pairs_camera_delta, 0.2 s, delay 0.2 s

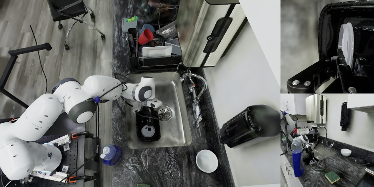R 61 228 1190, 5 95 31, -5 -31 95, 15. Camera 1085, -1 -45 -89

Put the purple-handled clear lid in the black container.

position x=-1 y=-1 z=+1 rotation rx=+0.1 ry=-0.1 rz=+0.1 grip=-9
